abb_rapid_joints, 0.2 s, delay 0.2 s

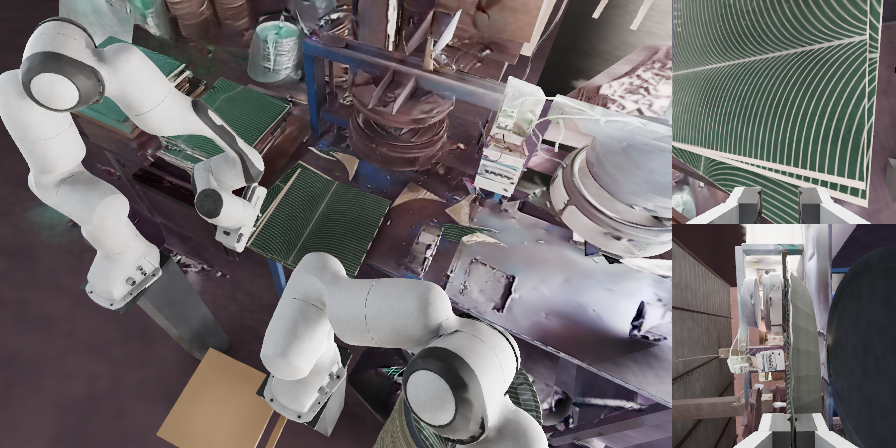R joints -81 51 -49 -119 68 52 -40, -84 -698 170, 100 6 -5, -5 2 -100, 2. L joints -1 9 -43 -157 97 153 -5, 259 38 115, 46 3 -89, -88 -6 -46, 20. Camera -232 -501 1121, 49 26 -83, 47 -88 0
T_ROB_R: MoveAbsJ [-80.9,50.6,-49.1,-119.2,67.9,51.8,-40.3], vmax, fine, tool0;
T_ROB_R: g_MoveTo 2.3;
T_ROB_L: MoveAbsJ [-1.1,9.5,-43.3,-156.5,97.4,153.4,-5.3], vmax, fine, tool0;
T_ROB_L: g_MoveTo 20.2;

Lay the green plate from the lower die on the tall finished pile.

T_ROB_R: MoveAbsJ [-83.0,53.5,-47.2,-116.5,69.5,52.0,-41.3], vmax, fine, tool0;
T_ROB_R: g_MoveTo 0.0;
T_ROB_L: g_MoveTo 20.6;
